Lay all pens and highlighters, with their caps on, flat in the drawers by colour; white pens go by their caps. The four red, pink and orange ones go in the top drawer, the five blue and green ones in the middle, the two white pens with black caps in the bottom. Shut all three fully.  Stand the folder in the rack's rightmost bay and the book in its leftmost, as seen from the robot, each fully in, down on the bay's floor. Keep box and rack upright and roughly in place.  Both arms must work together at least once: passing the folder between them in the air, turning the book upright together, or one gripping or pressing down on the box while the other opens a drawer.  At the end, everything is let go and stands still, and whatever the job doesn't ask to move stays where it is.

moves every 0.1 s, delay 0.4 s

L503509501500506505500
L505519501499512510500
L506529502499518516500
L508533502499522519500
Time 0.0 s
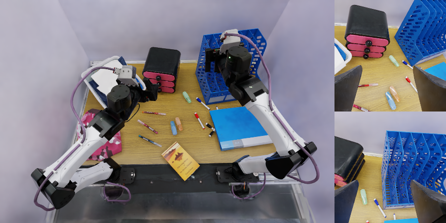C561 R547638395492518598599487510085 L475651369534513593590467472084

L510535502499524520500
L510536501498524520500
L509536501498524520500
L508536501499524520500
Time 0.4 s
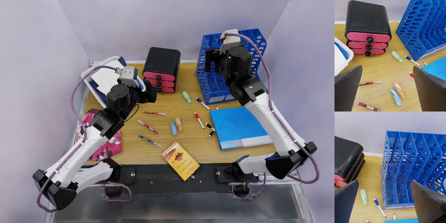C561 R547638395492518598599487510085 L474658370540519590590476464084

L508536500499525520500
L507536499499526521500
L507536498499526521500
L506534498500527521500
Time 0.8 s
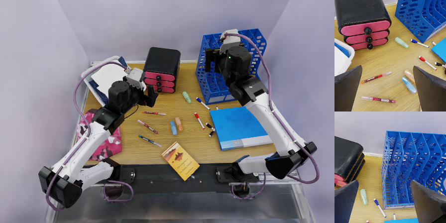C561 R547638395492518598599487510085 L475667372551529581586488450084

L505529500501526519500
L504525502501525518500
L504520504502524517500
L504516506503524516500
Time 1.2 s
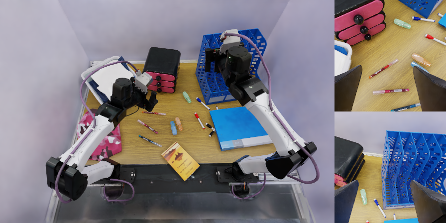C561 R547638395492518598599487510085 L476680372559544568575501434084

L505515507503524515500
L505516507503524515500
L507518507503526512495
L509520508503528510495
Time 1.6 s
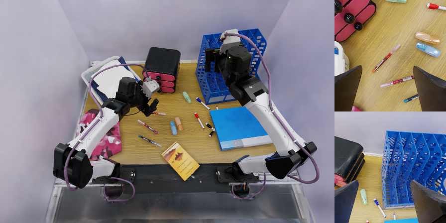C561 R547638395492518598599487510085 L476693372562559552558511419084

L511524508503530505486
L511526508502531501489
L510526507501530497478
L510521507501528494485
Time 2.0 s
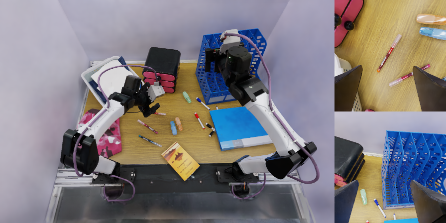C561 R547638395492518598599487510085 L477704374561571536535517408080

L511512506501523492490
L510506506501518492489
L509502506500514493489
L507501506500511494492
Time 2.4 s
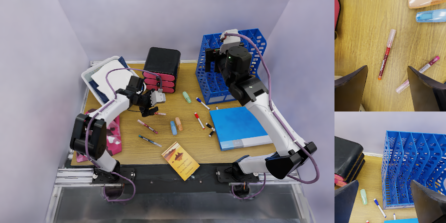C561 R547638395492518598599487510085 L477716376564574520513515402060

L506500505499509494500
L505499503498507494500
L506497503498506494494
L506496504498506495494
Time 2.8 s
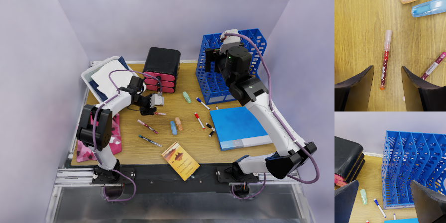C561 R547638395492518598599487510085 L478722377568573510499514401045

L506497504498505495495
L506498504498505495500
L505496503498504495500
L505493502499504494500
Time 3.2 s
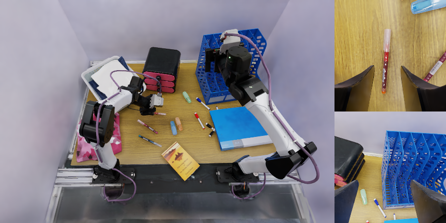C561 R547638395492518598599487510085 L478726378568573505494512401039

L505490502499503494500
L506489502499503494500
L506489502499502495500
L506490502499502495500
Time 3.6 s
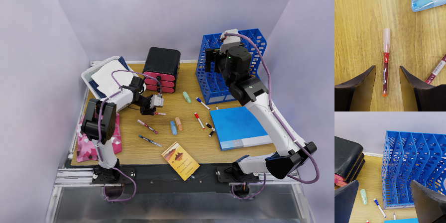C561 R547638395492518598599487510085 L478728378568573503492511401038

L505491501499502496500
L503495499499501497500
L501499498
hold
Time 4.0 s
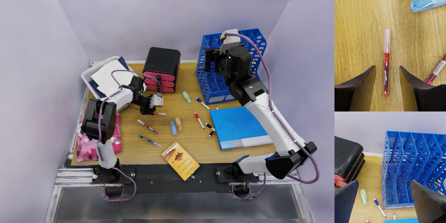C561 R547638395492518598599487510085 L478727379570572502491512401038

hold
hold
hold
hold
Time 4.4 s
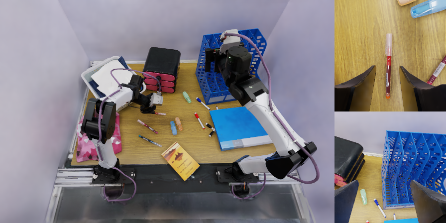C561 R547638395492518598599487510085 L479725379572569501490512401038

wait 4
L503508502501500500500
L506514505502501500500
L508521504
L509526500
L508524498500501501500
L507521497
L508518498
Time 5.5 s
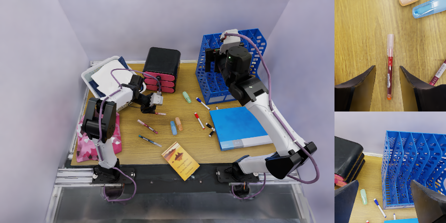C561 R547638395492518598599487510085 L480727380572569502490513401038

L506517497
L505518496
L504520495
L504518493498500501500
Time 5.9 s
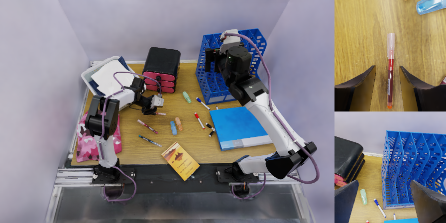C561 R547638395492518598599487510085 L480733381572569501490513401038

L503516491
L503513492498500502467
L503513491497500502467
L502512491497500503479
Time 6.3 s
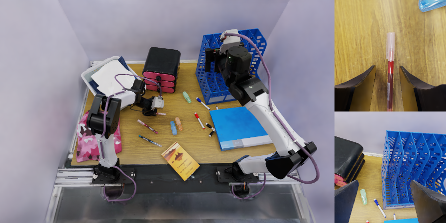C561 R547638395492518598599487510085 L481736381573569502490513401038

L502511492497500503500
L502511492497500503500
L502511492497500503500
L501511492497500503500
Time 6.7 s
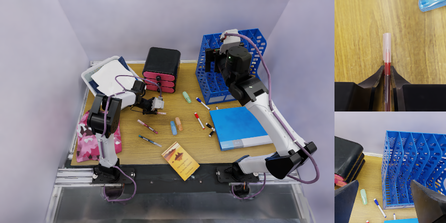C561 R547638395492518598599487510085 L481737381573568502490514401009

L500510492497500503500
L498510492497500503500
L497510492497499503500
L497510492497499503500
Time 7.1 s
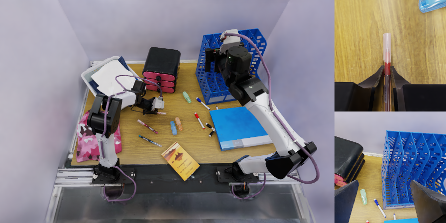C561 R547638395492518598599487510085 L482737381573568502489514402009

L497510492497500503500
L494497488494499504500
L492484485491499505500
L487471483491495505500
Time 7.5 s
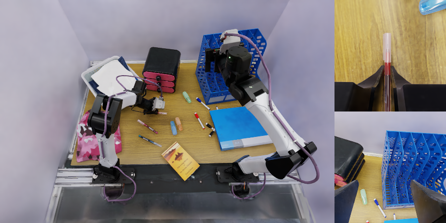C561 R547638395492518598599487510085 L482737381574568502489515402009

L481457482491492505500
L480450488495490504500
R491508504500503502500 L480441491499486501500
R482517508500505504500 L479440490501482500500
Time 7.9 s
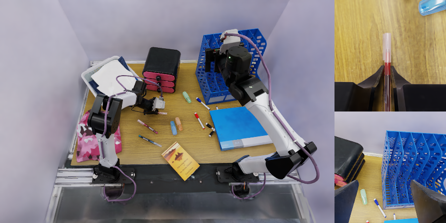C561 R547638395492518598599487510085 L482737380573568500490512401009

R479521510500506505500 L478448490501482500500
R472527511499505506492 L476453490500481501500
R472527511499505506492 L476457493499481501500
R470525510500505507494 L474458492498480501500
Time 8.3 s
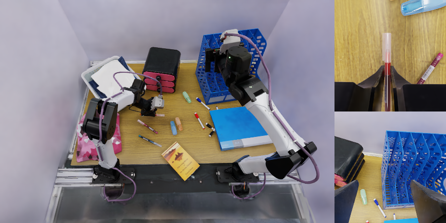C561 R547638395493518598599487510085 L479729373569572499496503400009

R476519508501505506500 L477464494499484500500
R475521508500504505500 L477465500500484500500
R474522508500504505500 L477466505500484500500
R470526509499504505500 L475464510501483500500
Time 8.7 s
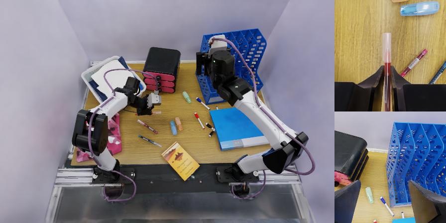C561 R538648397495522597599489508078 L474717370568573509512502401009

R475523507499504505500 L480463512503485500500
R475524507498504504492 L480456522506485500500
R474523507499504505492 L480453529507484500500
R469525508499504505494 L476451535507482500500
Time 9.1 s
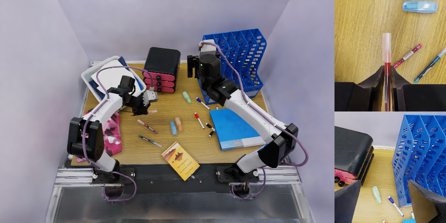C561 R530655399496524597599491506078 L469713368564575515526497403009

R473518507500503505500 L479459529507485499500
R473516507500504505495 L479465527505485500500
R473512508501504507495 L478468527503484500500
R468514510501504507500 L475464532503482501500
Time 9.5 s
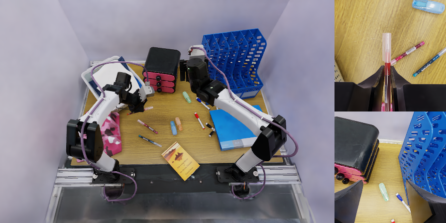C561 R523666401497529596599491505070 L464707372561577522538496408009

R474512507501504506500 L478465529504485500500
R473516507500504505500 L477465527504484501500
R473516507500504505500 L477465526503484501500
R468518509500504505500 L474463530503482501500
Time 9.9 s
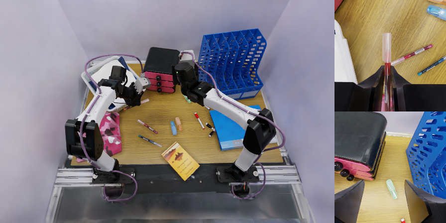C561 R515675403498534594600492505065 L460702378556577529550496414009

R474516506500504504500 L477466526504485501500
R474519505499504504492 L476466525504484501500
R474519505499504504492 L476465524503484501500
R471520507499504504494 L474461529504483501500
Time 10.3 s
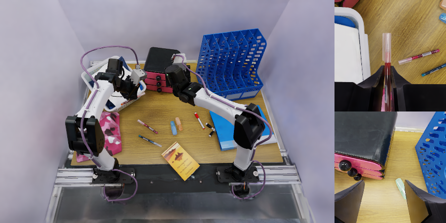C561 R505684406499537593600495504065 L455697386550579536563496422009

R477518504499504502500 L476464524505486501500
R480519502498503500500 L478467520506488500500
R483515501499503500500 L481468517506490500500
R483511503 L482467519507491500500
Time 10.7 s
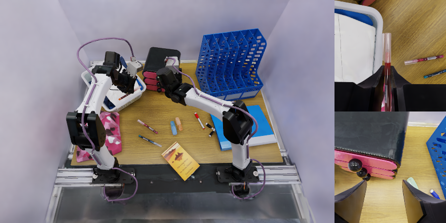C561 R498690408499538592600497503058 L451693392545580540571495430009

R485511502500503500500 L482467520508492501500
R488509500 L484470515507493501500
R490507500499502500495 L485471513507494501500
R492504500500502500495 L485471512507495500500
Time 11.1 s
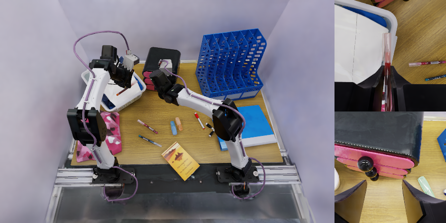C561 R491697410499541591600498502058 L447690397540581543578495437009

R492503500 L485471512507495500500
R492505499 L485471512508495500500
R492506499 L486471512508495500500
R491506499500502500500 L486471512508495500500
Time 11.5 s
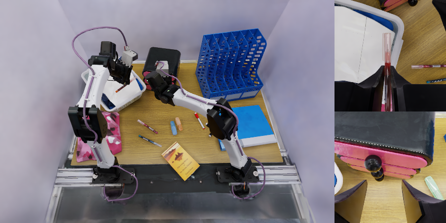C561 R487701411499542591600498502055 L446688400538581545580496440009

R494504499 L486471511508495501500
R496501498 L487473509508496501500
R498500497 L488474507507496501500
R498499497 L488474506507497500500
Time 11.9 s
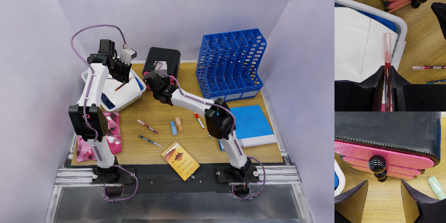C561 R485702411499542591600499502053 L445687402537581546581496442009

R498499497 L489474507508497500500
R498499497 L489475506508497500500
R499499498 L491477505507498500500
L494481503506499500500
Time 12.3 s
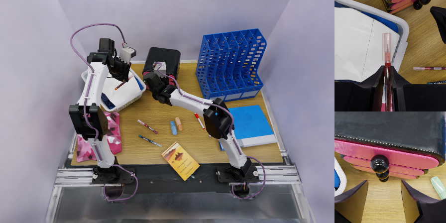C561 R484703412499542591600499502053 L444686403536581547582496443009

L498485501505500500500
L500491499
L500493498
L500494498
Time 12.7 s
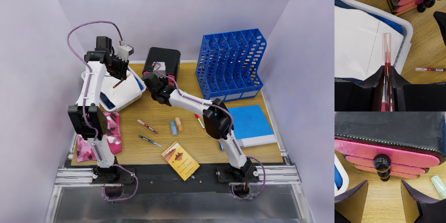C561 R484703411500542591600499501053 L442683405535579550583498445009

L500496499
hold
L500503501
L500504501
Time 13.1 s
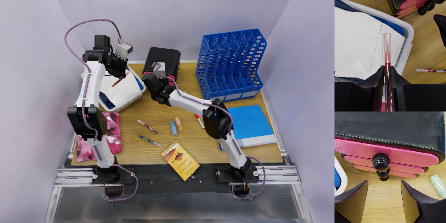C561 R484703411501542591600498500053 L441681405535578552584500445009

L501504501
L501504501
L501504501
L500504501
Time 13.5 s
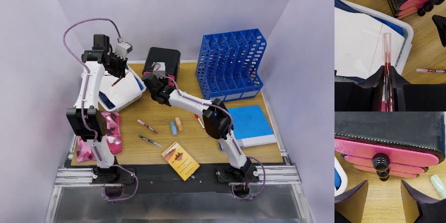C561 R484703411501542591600498500053 L441679405535577553584500445009

L501504501
L501504501
L501504500
L500504500
L500504500
R498500510 L501504499
R497501519500499499500 L500504499
R498502523 L500503500
R502506522499498497500 L500501500
R505507519498499497500
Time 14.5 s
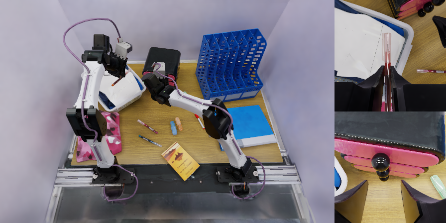C561 R484703411501542591600499500053 L441679405535577554584501445009

R503505517498499498500
R500503511499498498500
R500504505498498498500
R501504503499498498465
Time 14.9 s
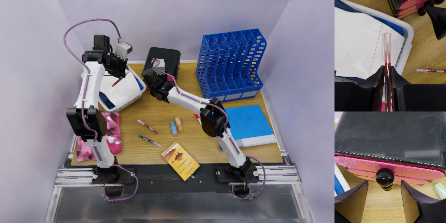C561 R483703418501540592600500499053 L441680405535577553584500445009

R502503503499498498465
R502504502499498498475
R501504502499498498488
R501504502499498498488
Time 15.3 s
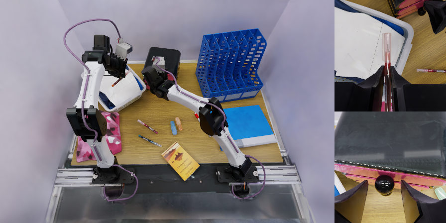C561 R483702420501540592600500499043 L441680405535577553583500445009

R501504502499498498488
R501503502
R501503501
R501503500
R500503499
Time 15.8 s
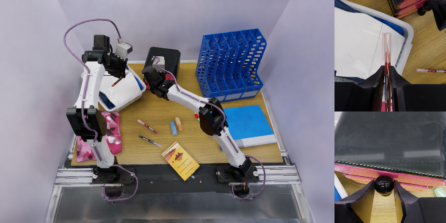C561 R483702421501540592600500499030 L441680405535577553583500445009

R500503499
R501503499
R499502484500502500490
R497501469501503501490
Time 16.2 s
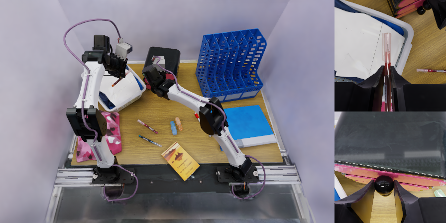C561 R483703421500540592600500500030 L441680405535577553583500445009

R498501468501504501490
R499502458499504501490
R498502452498505501490
R498503449498504500490
R497503444498504500490
R497503442497504500490
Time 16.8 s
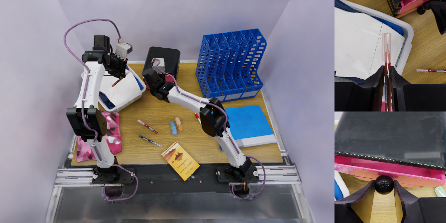C561 R482702418500538592600500500031 L441680405535578553583500445009

R498504444497504500490
R498504442497503500490
R498504441497502500490
R499504449497501499490
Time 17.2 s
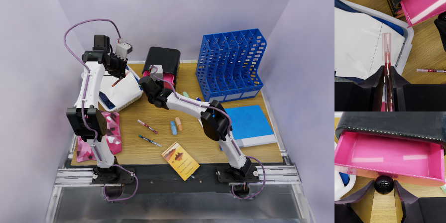C561 R480702406501538592600500499031 L441680405535578553583500445009

R498503454497500499490
R496503457497498499490
R498502465497498499490
R499502472496498499490
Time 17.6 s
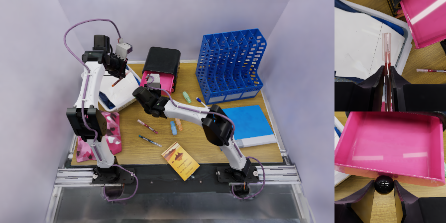C561 R477702393502538592600499498030 L441680405535578553583500445009

R501501479496498499527
R502501482496498499527
R501500483497499500523
R501495487
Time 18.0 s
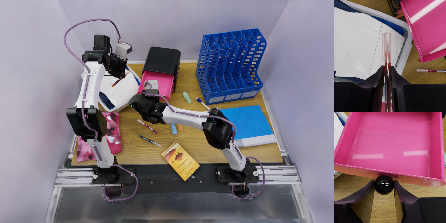C561 R476703385502537593600499498030 L441680405535578553583500445009

R500491491501501504500
R501489496502502505500
R501486500502502505500
R501485502502502505500 L515503501498494501500
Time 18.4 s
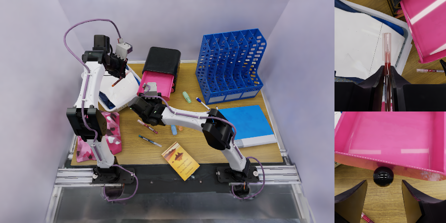C561 R476706382501542591600495501056 L441680405535578553583500445009

R501488502502502503500 L529507503496488501500
R501494503 L531508503496486501500
R505494494 L539509505495484502500
R509491486 L537509507496480502500
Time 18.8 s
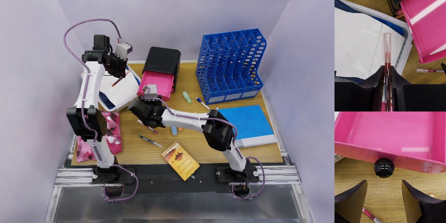C561 R476705380501542591600496501056 L441680405535577553584500445009

R512487479501501500500 L536508509497478503500
R520490478 L539511505495476503500
R526495481501500501500 L539511504494474504500
R526502488 L529510502495476504500
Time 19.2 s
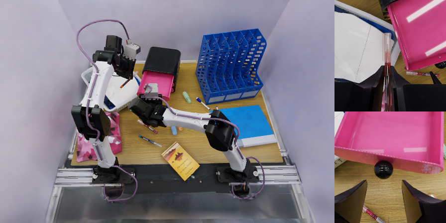C561 R476703379500542591600499500056 L452682404530581551587498451009

R528505491500500501500 L524510500495479504500
R529505490 L519510496495481504500
R526505492 L513505498497485503500
R527503492500499502500 L514504499498490503500
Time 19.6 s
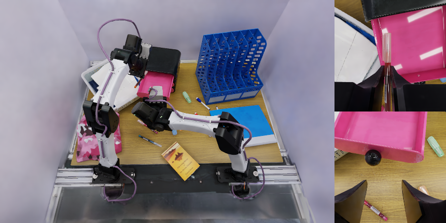C561 R483700372500542591600499501056 L466685407521583551594498466009

R528503492500499502500 L514503500499493503500
R527508492499498501500 L513502502501495503500
R530509492498497500500 L509503499500496503500
R531509495497496501500 L504503497500496503500
